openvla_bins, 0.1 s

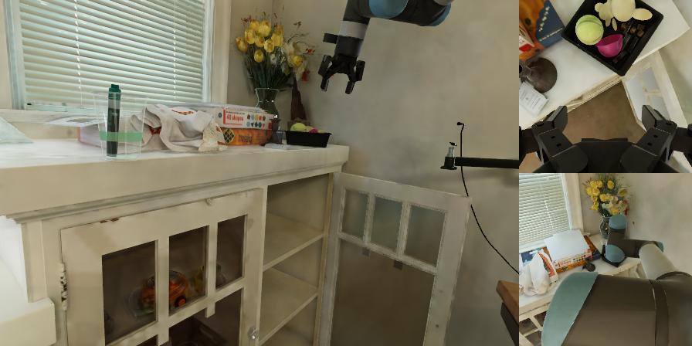R 245 -263 926, -16 88 44, 93 -1 36, 85. Camera 466, 6 -98 -17

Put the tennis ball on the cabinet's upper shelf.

128 129 134 129 128 129 255
